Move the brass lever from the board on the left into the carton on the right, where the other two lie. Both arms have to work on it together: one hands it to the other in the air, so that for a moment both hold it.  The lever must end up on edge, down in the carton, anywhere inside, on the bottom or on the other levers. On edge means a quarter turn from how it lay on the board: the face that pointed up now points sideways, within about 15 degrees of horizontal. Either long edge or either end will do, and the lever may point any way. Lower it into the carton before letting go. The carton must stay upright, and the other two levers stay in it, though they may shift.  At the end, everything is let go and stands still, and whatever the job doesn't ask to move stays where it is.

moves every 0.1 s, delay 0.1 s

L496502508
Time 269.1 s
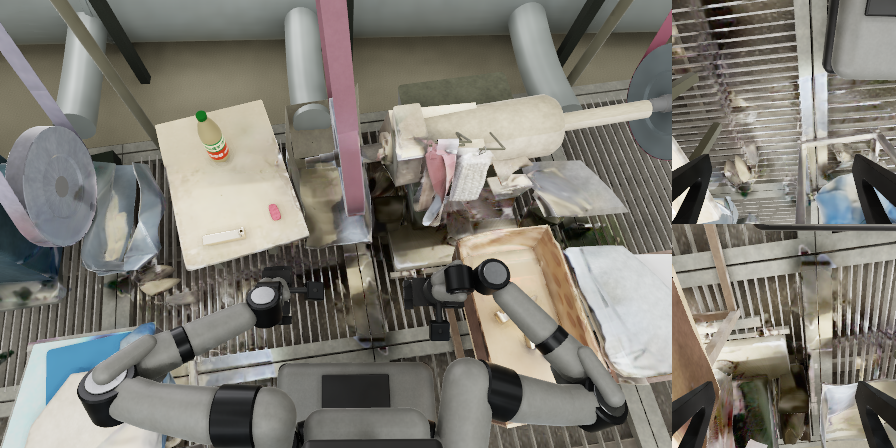C568 R551780311498600501400498498089e613724252 L461779310499600501503501400089e408692254

L489505516500498502500
L479509534500496504494
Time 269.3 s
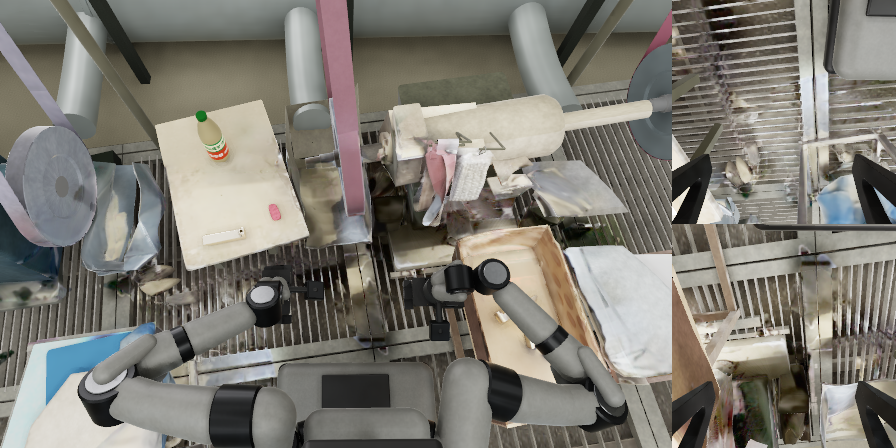C568 R551780311498600501400498498089e613724252 L460779312499600502503502400089e408693255

L473513546499495504494
L469515556500495505491
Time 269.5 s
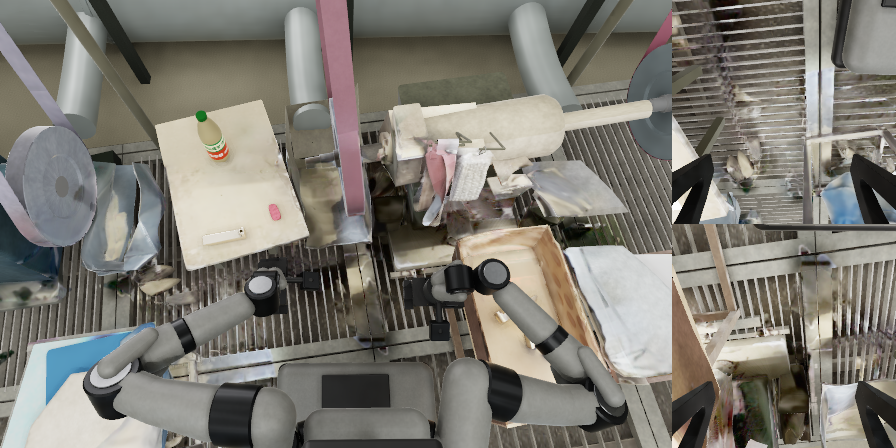C568 R551780311498600501400498498089e613724252 L456781319497600501506501400085e409695258

L470516554499495505494e514516527
L472517554498495504491e517518529
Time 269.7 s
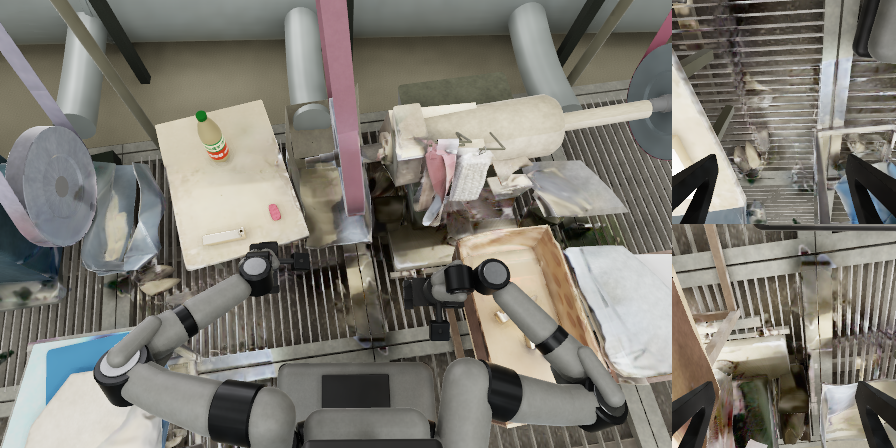C568 R551780311498600501400498498089e613724252 L449785330493600501509501400079e411698263

L471515556499495504494
L472513559500496504492
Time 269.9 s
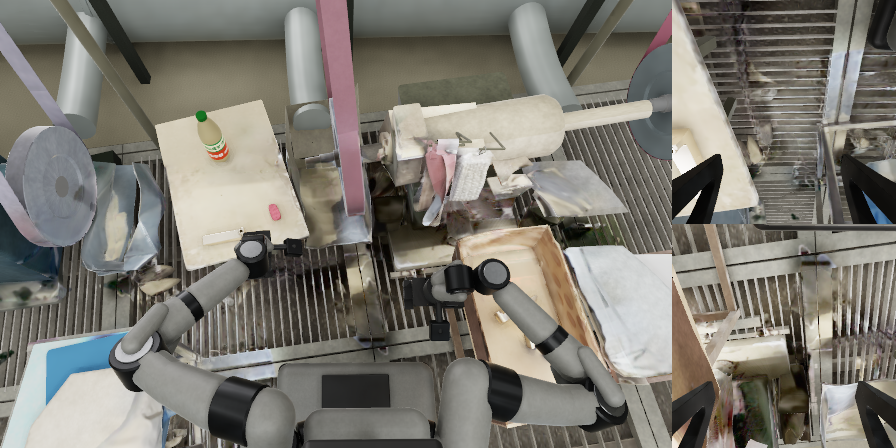C568 R551780311498600501400498498089e613724252 L443789341491600499513500401073e414702269

L472516555499496504495
L477517545498496504493
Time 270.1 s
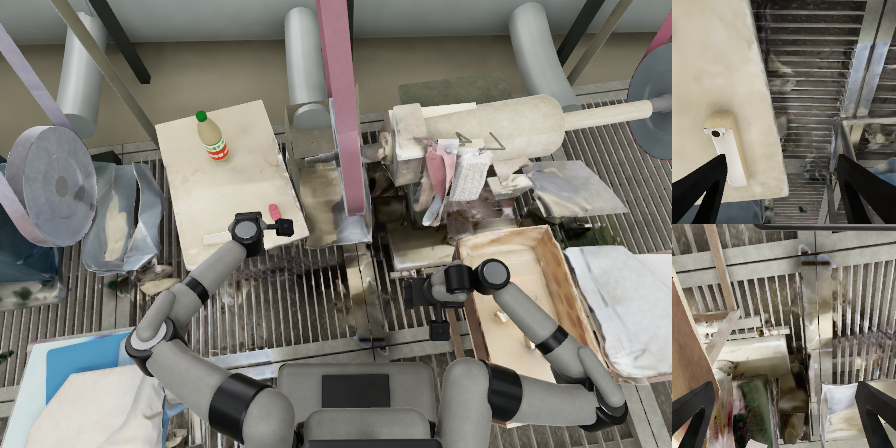C568 R551780311498600501400498498089e613724252 L436790354487599500515501401068e419706275

L481515539498496503500
L489510527499497502500
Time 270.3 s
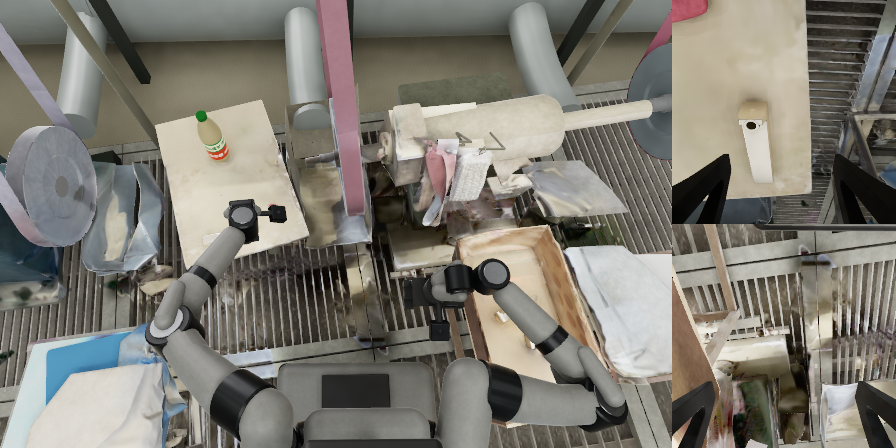C568 R551780311498600501400498498089e613724252 L431793363484599498518501402064e425710281

L493507516
L497505505
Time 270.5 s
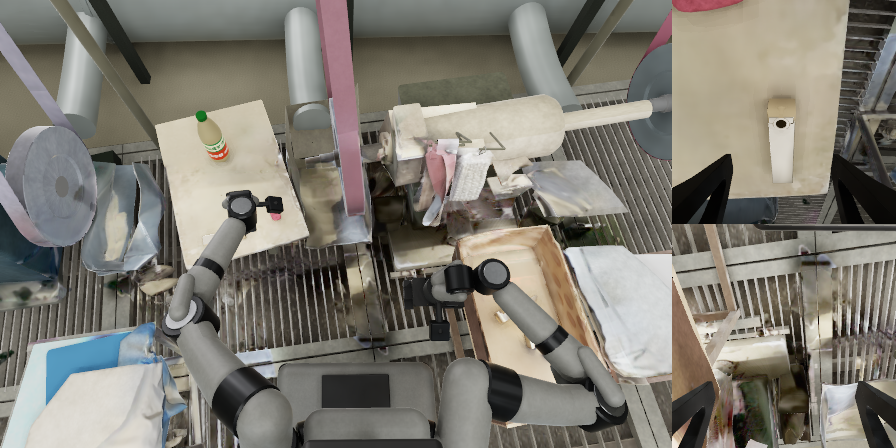C568 R551780311498600501400498498089e613724252 L429794369483599498520502402062e430713285

L496502500
L495500499
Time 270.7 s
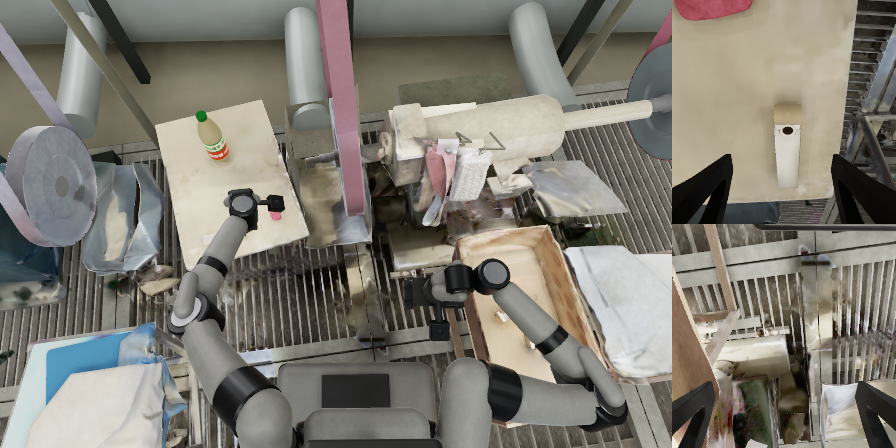C568 R551780311498600501400498498089e613724252 L429795370484599498519501402062e431713286

L495500499
L495500498
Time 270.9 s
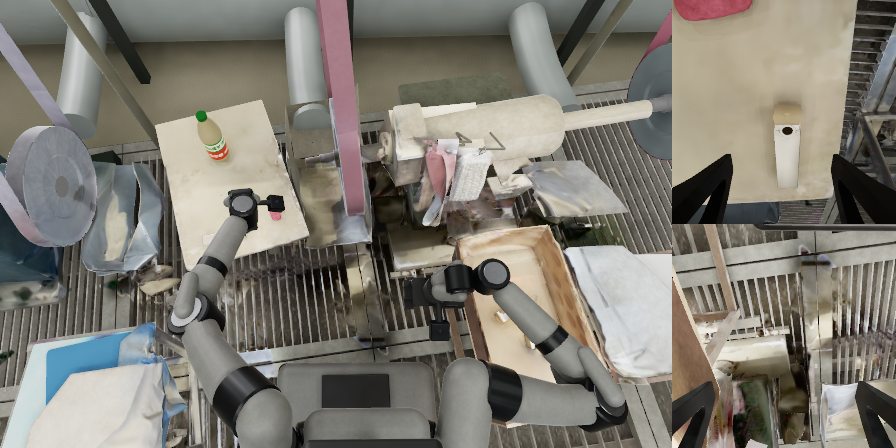C568 R551780311498600501400498498089e613724252 L429795370484599498519501402062e431713286

L495500498
L496500499
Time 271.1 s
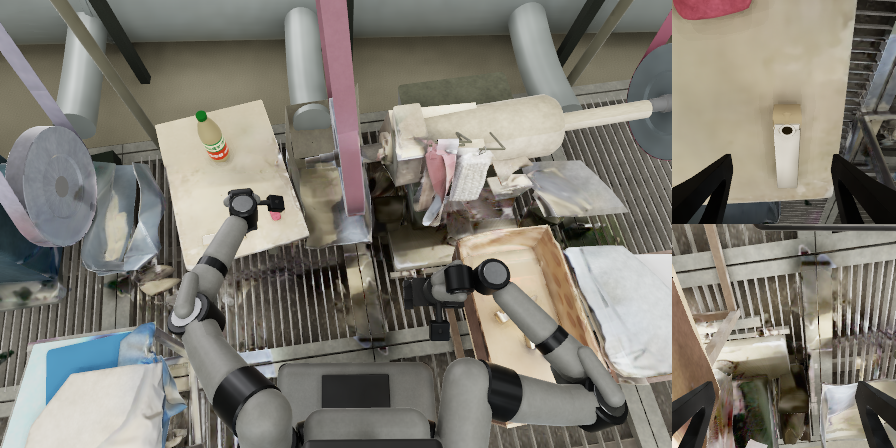C568 R551780311498600501400498498089e613724252 L429795369484599498519501402062e431713286

L498500500
L497500499
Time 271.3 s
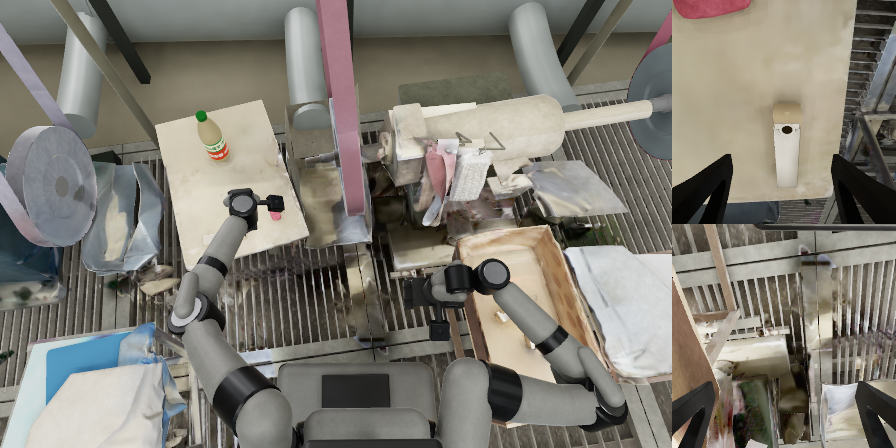C568 R551780311498600501400498498089e613724252 L429795369483599498519501402062e431713286

L498500499
hold
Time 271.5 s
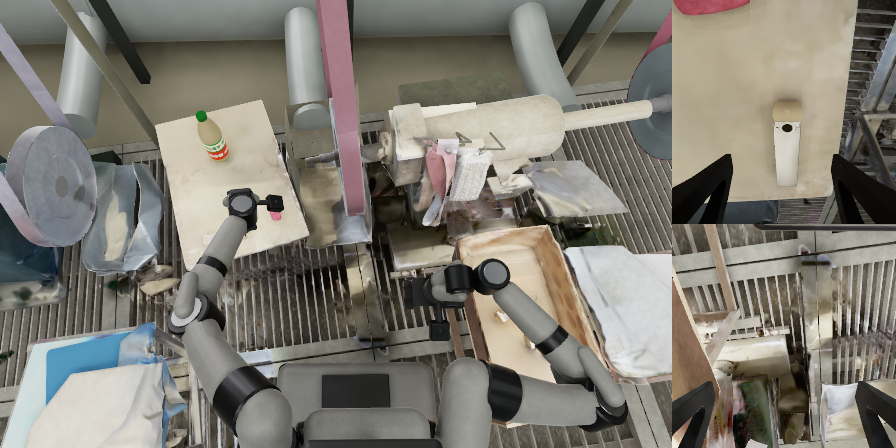C568 R551780311498600501400498498089e613724252 L429795369483599498520501402062e431713286

hold
L496507498
L491513496
L485528494
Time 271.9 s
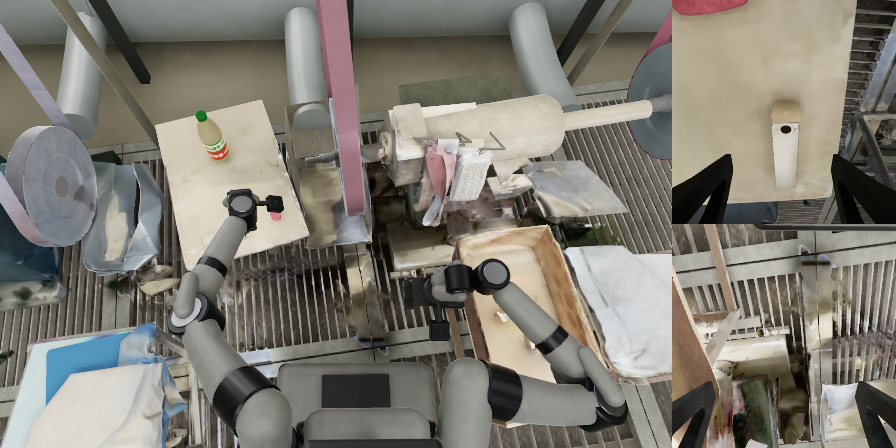C568 R551780311498600501400498498089e613724252 L428796369484599497520500402062e431714286

L482538495500499501500
L488536495
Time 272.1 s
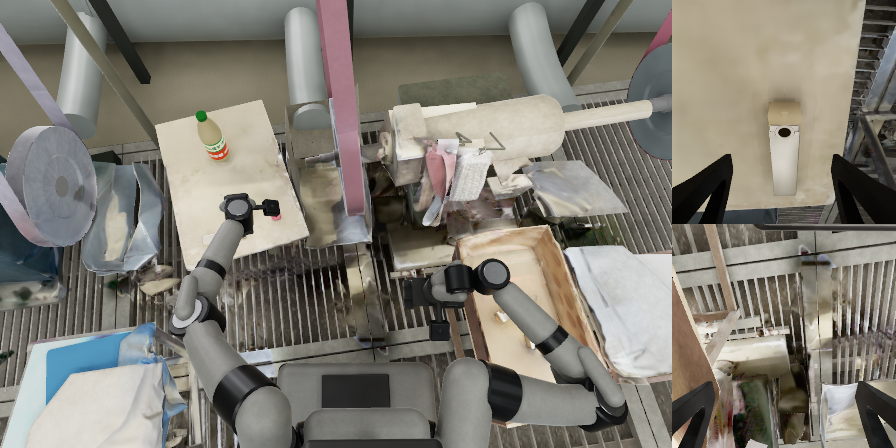C568 R551780311498600501400498498089e613724252 L424802368483598497521501402062e431717286

L501529498
L506518503
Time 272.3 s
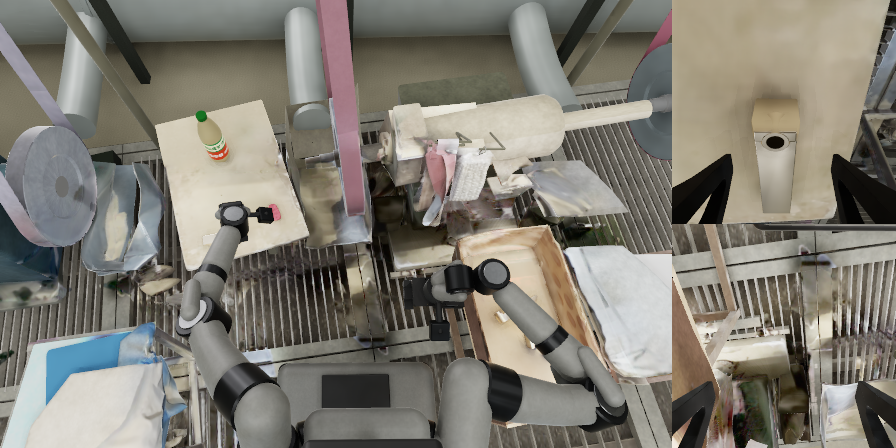C568 R551780311498600501400498498089e613724252 L421810365482598495522499402062e433720286

L503512504
L500505503502500499460
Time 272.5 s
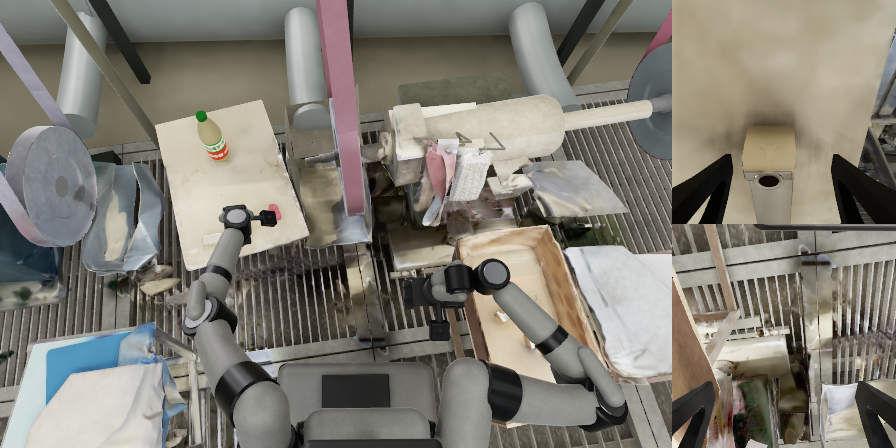C568 R551780311498600501400498498089e613724252 L422813366483598495521499402062e435722287

L501501503502500499460
L502500502501500500460
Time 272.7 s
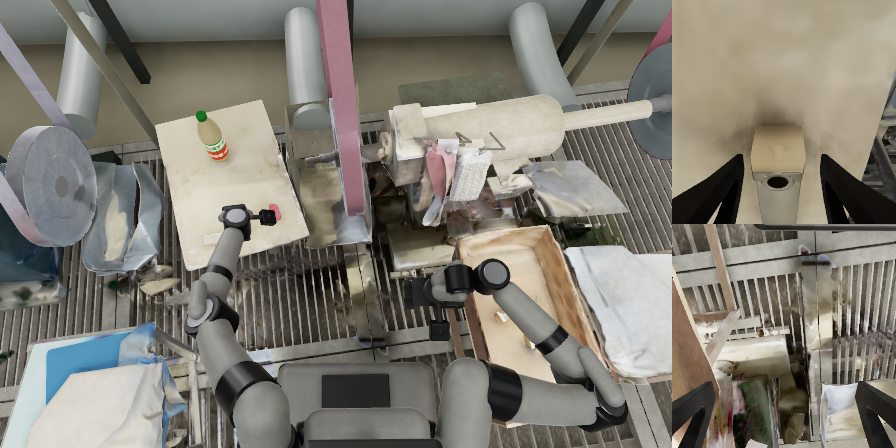C568 R551780311498600501400498498089e613724252 L421813366483598496521500402038e436723287

L501500502501500500473
L501500502500500500474
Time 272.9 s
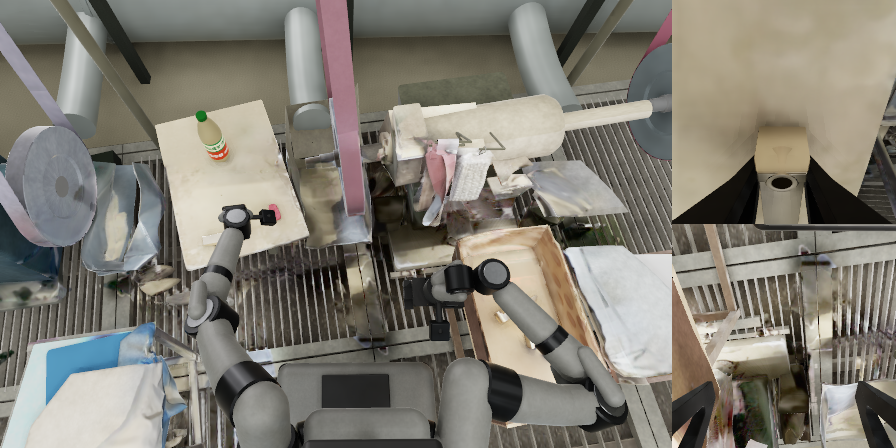C568 R551780311498600501400498498089e613724252 L421813367483598496521500402027e436723287

L501500502500501500474
L502500501501501500474
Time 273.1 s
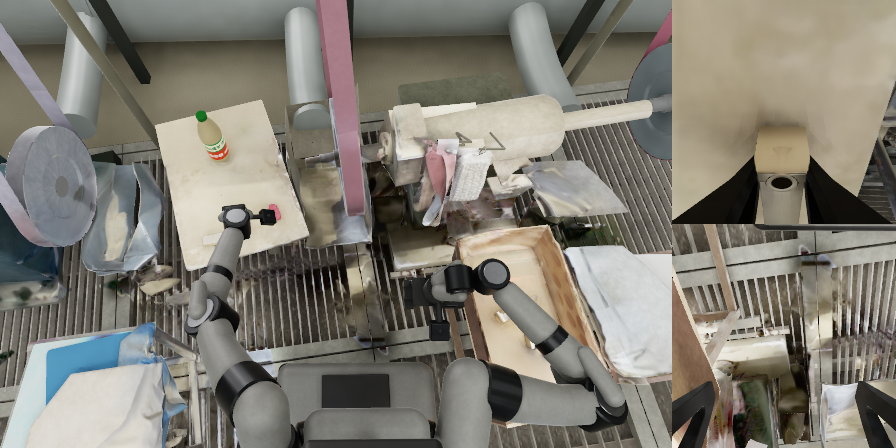C568 R551780311498600501400498498089e613724252 L421813367483599496522500402027e436723287

hold
hold
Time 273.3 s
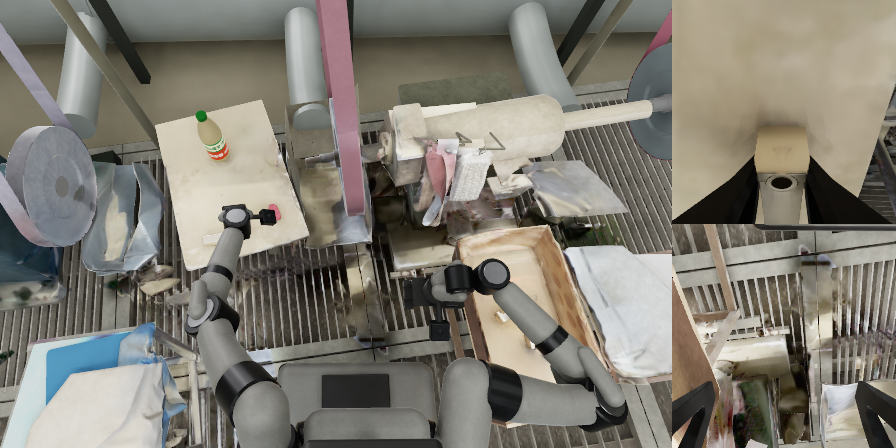C568 R551780311498600501400498498089e613724252 L421813367483598497521501402027e436723287

hold
hold
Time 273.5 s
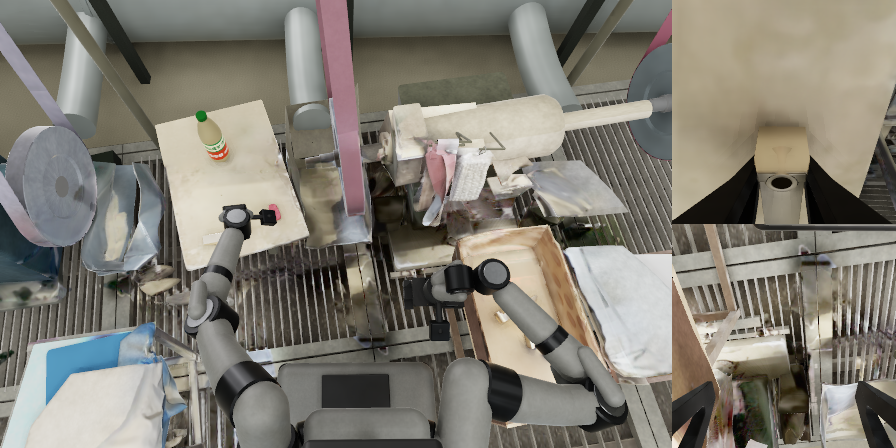C568 R551780311498600501400498498089e613724252 L421813367483598497520501402027e435723287

L501490499
L503480498
Re502485503 L507459492501502499490
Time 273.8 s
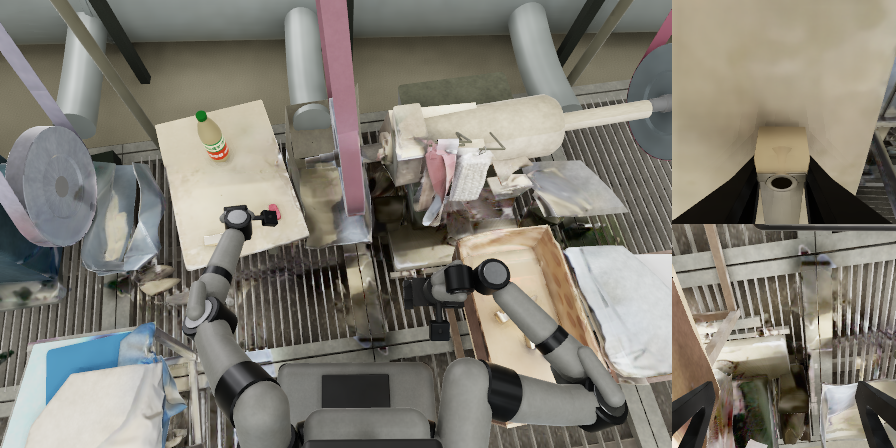C568 R551780311498600501400498498089e613723252 L423813365483599497520500402027e434722286

Re503480504 L509436491503504499490
R504499503 L520435485508514497490
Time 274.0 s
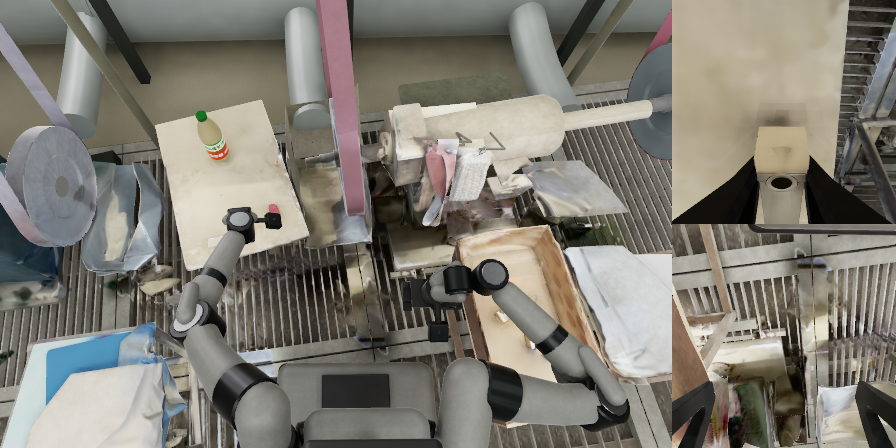C568 R550780310497600500400497497089e613722252 L428807362486599496517499402027e428718283

R503499504 L529446478511521494490
R497499500500500502500 L538468467511525492490
